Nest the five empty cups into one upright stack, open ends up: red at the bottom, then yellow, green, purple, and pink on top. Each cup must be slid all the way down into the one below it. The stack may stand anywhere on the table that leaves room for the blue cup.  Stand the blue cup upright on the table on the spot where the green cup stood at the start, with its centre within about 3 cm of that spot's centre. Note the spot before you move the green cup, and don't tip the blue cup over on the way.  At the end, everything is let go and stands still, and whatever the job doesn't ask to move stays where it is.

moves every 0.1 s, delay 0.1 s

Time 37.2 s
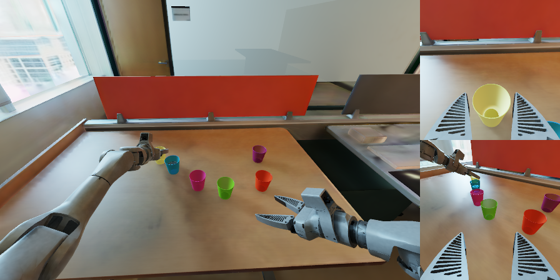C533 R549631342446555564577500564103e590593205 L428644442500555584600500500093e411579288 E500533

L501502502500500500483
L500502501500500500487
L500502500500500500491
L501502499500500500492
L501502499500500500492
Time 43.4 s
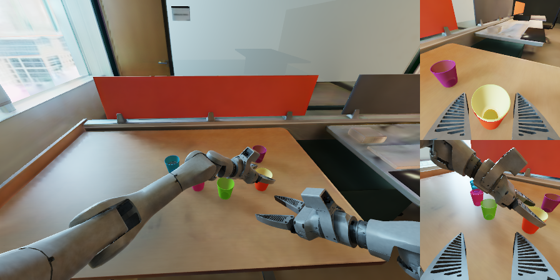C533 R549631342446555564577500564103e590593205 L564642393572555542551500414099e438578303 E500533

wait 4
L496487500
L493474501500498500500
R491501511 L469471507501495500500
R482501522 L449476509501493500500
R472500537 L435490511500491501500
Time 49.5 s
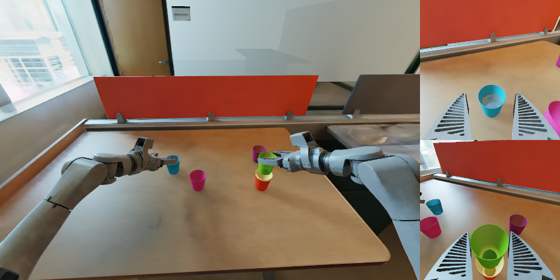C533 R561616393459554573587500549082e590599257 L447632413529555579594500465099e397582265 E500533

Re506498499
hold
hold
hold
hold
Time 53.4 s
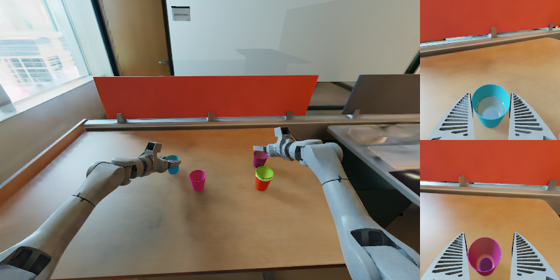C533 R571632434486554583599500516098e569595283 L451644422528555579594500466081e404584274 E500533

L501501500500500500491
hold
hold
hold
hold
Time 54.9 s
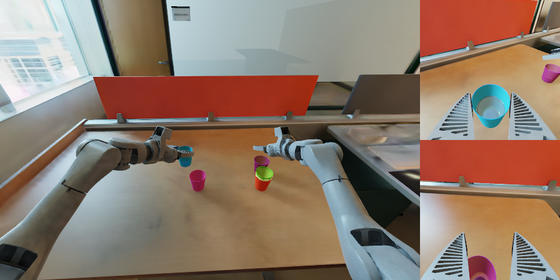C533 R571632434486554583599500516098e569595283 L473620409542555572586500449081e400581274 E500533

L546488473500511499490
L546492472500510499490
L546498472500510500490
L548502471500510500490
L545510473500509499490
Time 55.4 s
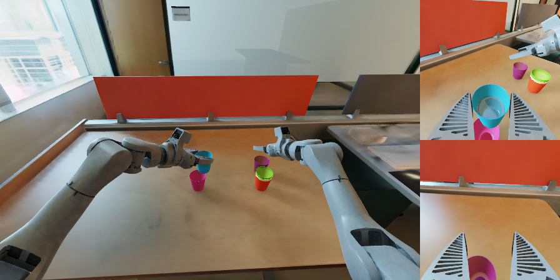C533 R571632434486554583599500516098e570595283 L497618395555555563576500435081e402581275 E500533

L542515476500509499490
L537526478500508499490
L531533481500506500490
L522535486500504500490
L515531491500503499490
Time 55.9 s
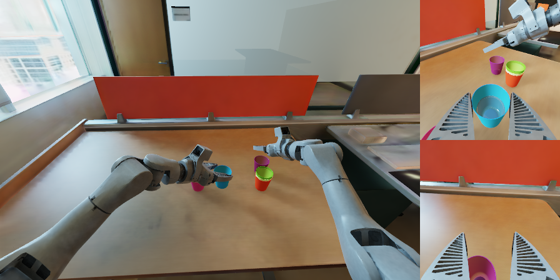C533 R571632434486554583599500516098e570595283 L516630383563555555566500425081e405584275 E500533

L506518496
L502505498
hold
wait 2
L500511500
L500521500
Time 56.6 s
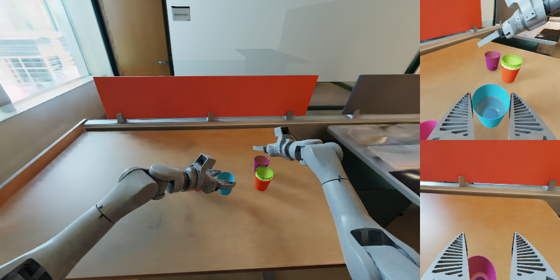C533 R571632434486554583599500516098e570595283 L519637382564554554565500424081e406586274 E500533

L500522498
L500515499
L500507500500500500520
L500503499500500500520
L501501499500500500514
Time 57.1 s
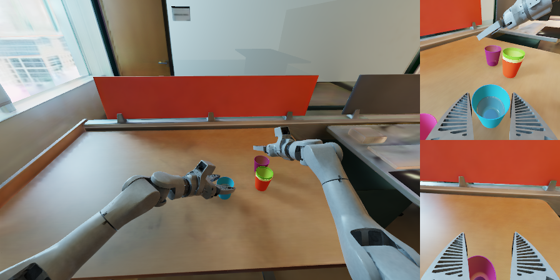C533 R571632434486554583599500516098e570595283 L518644382564554554565500424092e407587273 E500533

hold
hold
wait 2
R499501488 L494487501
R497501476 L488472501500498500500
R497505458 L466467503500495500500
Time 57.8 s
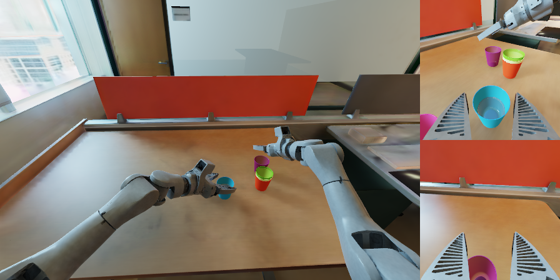C533 R571630432486553584599499517098e570596280 L517640382564554555565500424099e405586272 E500533

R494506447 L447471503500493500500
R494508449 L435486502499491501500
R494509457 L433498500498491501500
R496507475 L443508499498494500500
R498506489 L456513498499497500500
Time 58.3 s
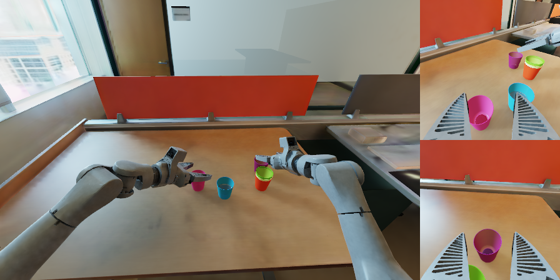C533 R569631411486554583599499517098e570603264 L485630386554554564576501435099e395581262 E500533

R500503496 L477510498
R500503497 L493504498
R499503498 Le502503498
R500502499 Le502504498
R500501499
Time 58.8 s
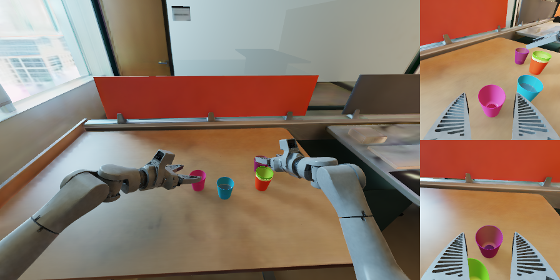C533 R568631410486554583599500516098e570604262 L479632386554554564577501436099e392579257 E500533

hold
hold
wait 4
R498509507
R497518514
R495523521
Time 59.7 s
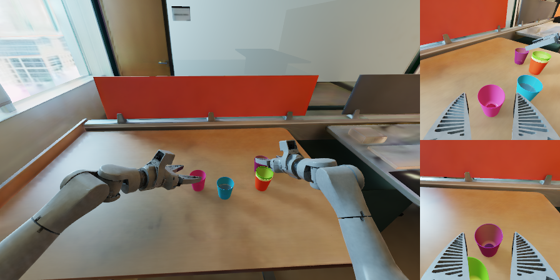C533 R568635411486554583599500516098e569604262 L480632386554555564577500436099e392579257 E500533

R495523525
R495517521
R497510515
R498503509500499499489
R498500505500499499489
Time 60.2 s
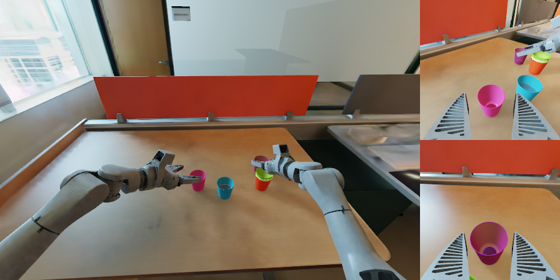C533 R567645419486555583599501516096e567602267 L480632386554555564577500436099e392579257 E500533

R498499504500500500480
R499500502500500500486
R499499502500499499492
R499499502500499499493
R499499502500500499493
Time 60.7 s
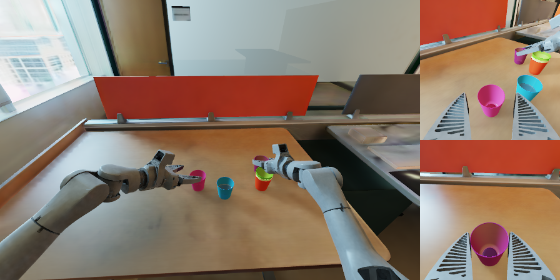C533 R567645420486555582599501516081e567602268 L480632386554555564577500436099e392579257 E500533

hold
hold
hold
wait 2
R500486500500498500490
R500471500500496500490
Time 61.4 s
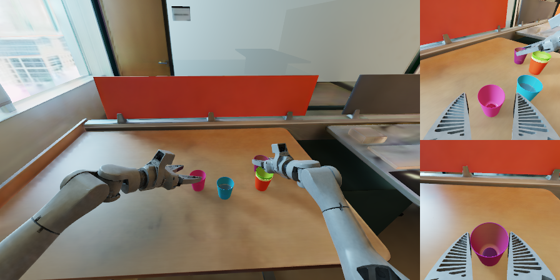C533 R567644420486555582599500517081e568601269 L480632386554555564577500436099e392579257 E500533

R500448499501492500490
R501436496501490500490
R503434486501488500490
R500438476501486500490
R499462458501487499490
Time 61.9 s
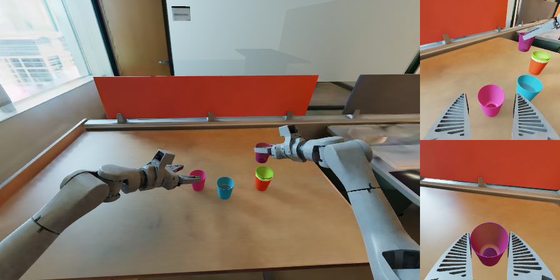C533 R564619415471555578594501534081e580598273 L480632386554555564577500436099e392579257 E500533

R496483445501488499490
R493507445499491500490
R495515454499494500490
R496510473500496500490
R497505489
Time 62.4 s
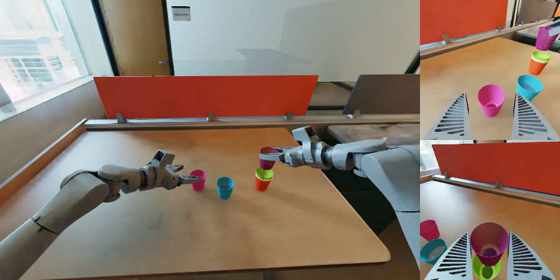C533 R562613394459554573587500549081e592598260 L480632386554555564577500436099e392579257 E500533

R499500498
R499498499
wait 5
R500511500
R500523500
R501537499
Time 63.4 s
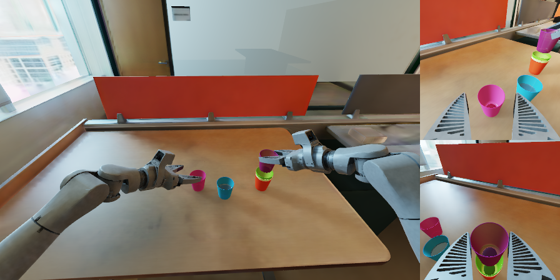C533 R562615392458553573587500550081e593599256 L480632386554555564577500436099e392579257 E500533

R500543498
R499541498
R499536498
R500526499
R500519499
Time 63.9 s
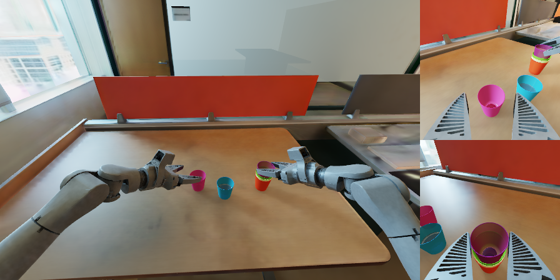C533 R562632392458554573587500550081e590601250 L480632386554555564577500436099e392579257 E500533

R500512500499501499520
R499508499499501499520
R499505499499500500515
R499504499
R499504499
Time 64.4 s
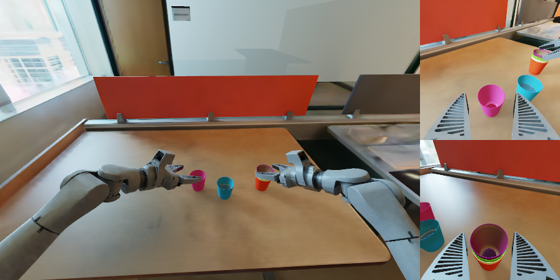C533 R562635392458554573587500549098e589602249 L480632386554555564577500436099e392579257 E500533

R499502500
hold
hold
hold
hold
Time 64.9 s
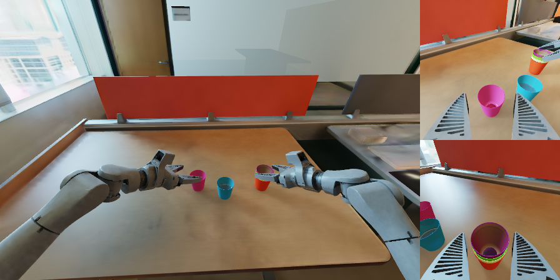C533 R561636392458554573587500550099e589601248 L480632386554555564577500436099e393580258 E500533

hold
R509495491 L505509505
R517490482 L510518510
R527485468 L514521517
R532483458 L515521522
R534484453 L511514518
R534485452 L507506513
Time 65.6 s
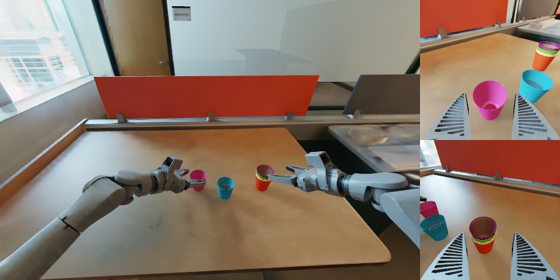C533 R574627380459554574587500549099e595599239 L485643390554555564576500436099e397583263 E500533

R528490459 L504502508501500499488
R521495467 L503500504500500499488
R510498481 L502499503500500500481
R501500492 L502500502500500500487
R498498498 L500500502500500500493
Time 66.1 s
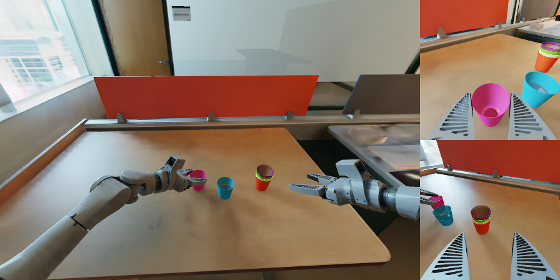C533 R586624365459555573587500549099e599595226 L487645393554555564577499436080e399584265 E500533

R499497499 L499500501500500500494
R499497499 L500500501500500500494
R499497499 L500500501500500500504
hold
hold
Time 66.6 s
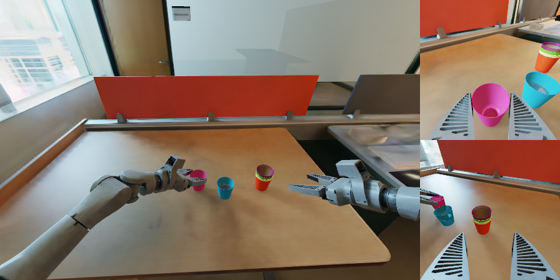C533 R586623365458555573587500549099e599595226 L487645393554555564577499436080e399584266 E500533

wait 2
L501486500500501500490
L501472500
L509453501501503500490
L518444500501505500490
L535445501501507500490
L548453501501508500490
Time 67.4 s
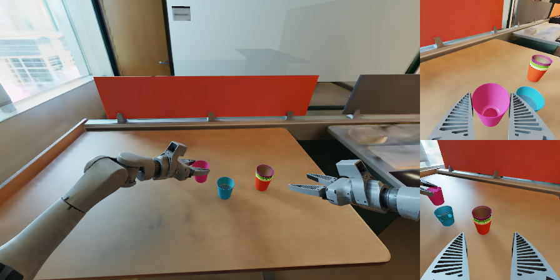C533 R586623365458555573587500549099e599595226 L492627393557555561573500432080e399581271 E500533

L559463501501508499490
L562470503501508499490
L565478502501509499490
L564481504501508500490
L565485504501508500490
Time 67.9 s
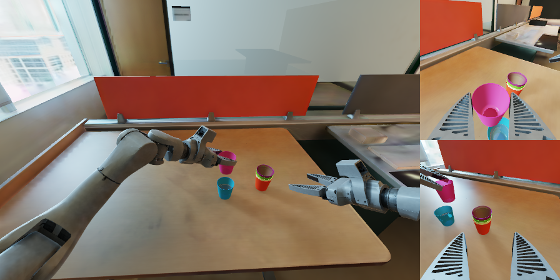C533 R586623365458555573587500549099e599595226 L523615392566555551562499421080e411578289 E500533

L566486504501508499490
L566488503501507499490
L566489503502506499490
L556490503502504499490
L546491503
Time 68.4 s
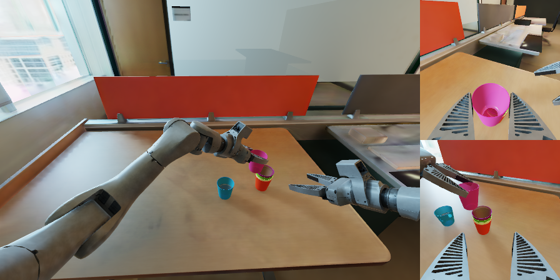C533 R586623365458555573587500549099e599595226 L555613391572555542551500414080e429574303 E500533

L525493502
L510494501
L501497502
L500498502
L500498502
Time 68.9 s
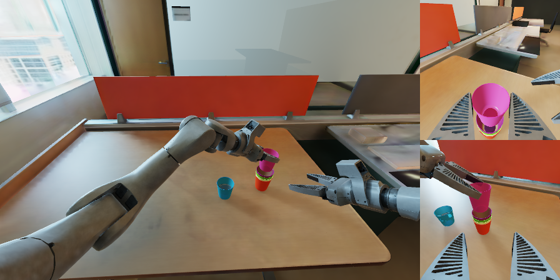C533 R586623365458555573587500549099e599595226 L564611392572555542550500414080e437573306 E500533

L500498502
L500498501
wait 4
L501511501
L502523501
L502537499499501500490
L502543499
L500540499
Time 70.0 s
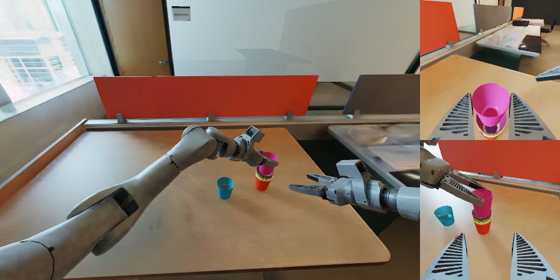C533 R586623365458555573587500549099e599595226 L565620393573554543550501414080e437575305 E500533

L500535498
L500525498
L500518497
L501510497499501500521
L501507497499501500521
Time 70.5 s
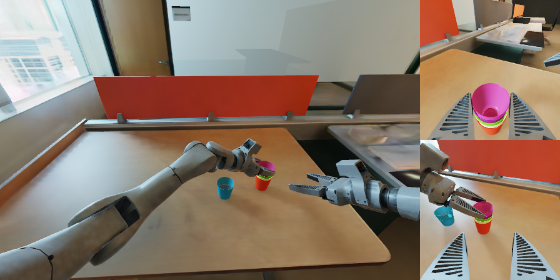C533 R586623365458555573587500549099e599595226 L565632393573554542550501414082e438577303 E500533

L500504498499500500515
L500502498
L500502498
L500502498
L500502498
L500502498
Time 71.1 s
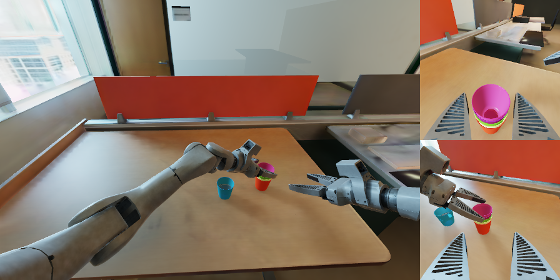C533 R586623365458555573587500549099e599595226 L565633393573554542550500413099e438577303 E500533

hold
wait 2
L494491497
L488482493
L479473489
L474468485
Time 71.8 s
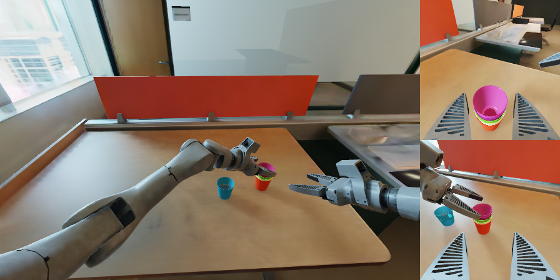C533 R586623365458555573587500549099e599595226 L562628391573554542550500413099e435578302 E500533

L474473486500500501516
L477481487500500501516
L487491492500500500508
L496499497
L499502499
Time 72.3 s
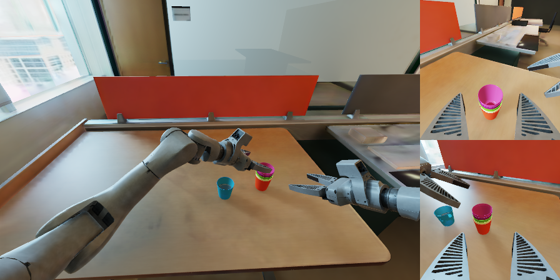C533 R586623365458555573587500549099e599595226 L552617386573554542550500413113e426578299 E500533

hold
hold
hold
hold
hold
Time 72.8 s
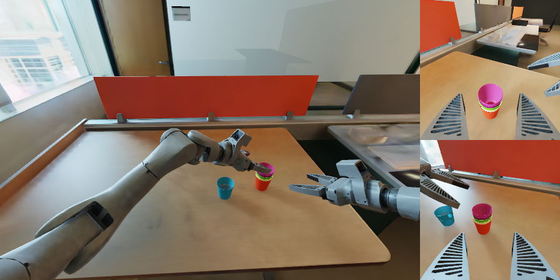C533 R586623365458555573587500549099e599595226 L552617386573554542550500413113e425578299 E500533

hold
hold
hold
hold
hold
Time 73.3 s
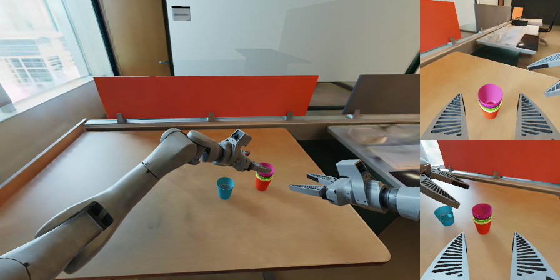C533 R586623365458555573587500549099e599595226 L552617386573554542550500413113e425578299 E500533

hold
hold
hold
hold
hold
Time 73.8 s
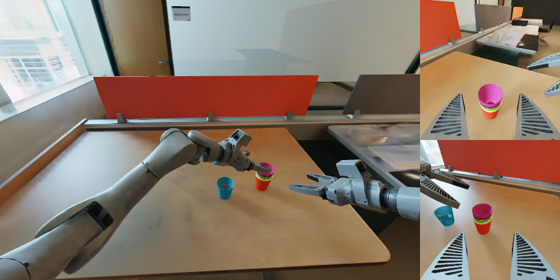C533 R586623365458555573587500549099e599595226 L552617386573554542550500413113e425578299 E500533

done
